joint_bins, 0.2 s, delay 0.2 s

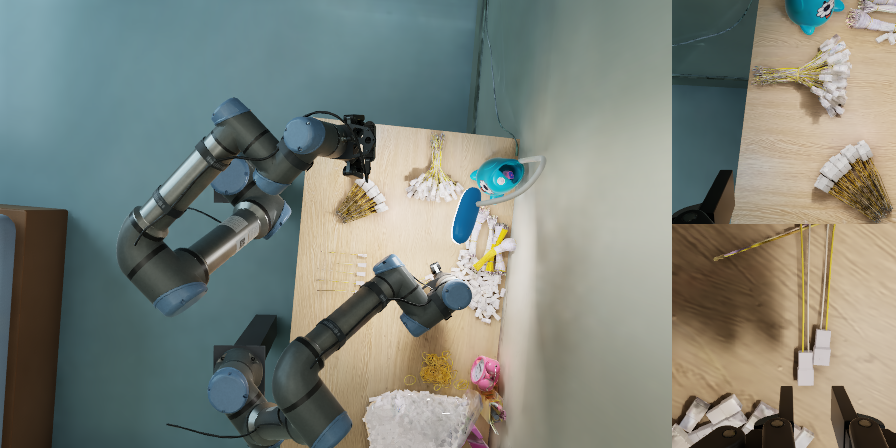R joints -53 -123 -88 -60 90 -170, 615 -6 72, 0 0 -100, -45 89 0, 23. L joints -46 -54 -110 -85 70 40, 377 357 433, 49 -2 -87, -1 -100 1, 87. Camera 295 218 1995, 0 -3 -100, 100 1 0

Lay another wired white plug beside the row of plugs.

128 124 128 132 128 128 65 128 128 128 128 128 128 255
